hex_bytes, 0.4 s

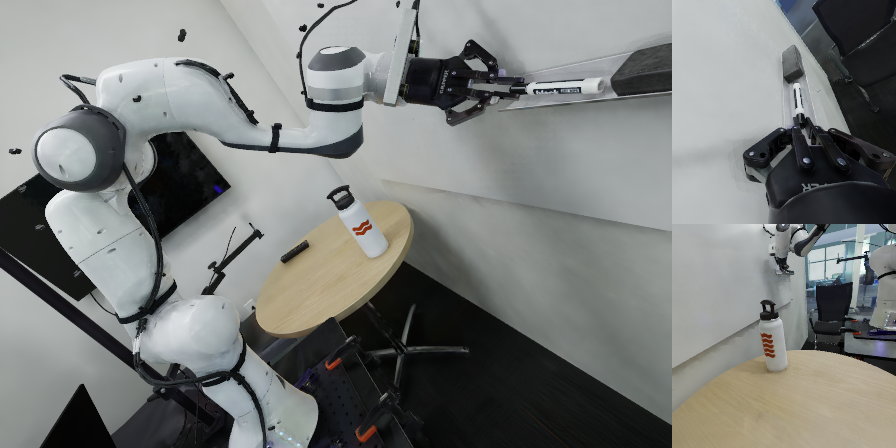R 208 178 539, 68 50 -54, -69 69 -22, 17. Camera 598, -24 37 90, 84 55 0

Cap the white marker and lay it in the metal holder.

7FD80B800800800800FE3
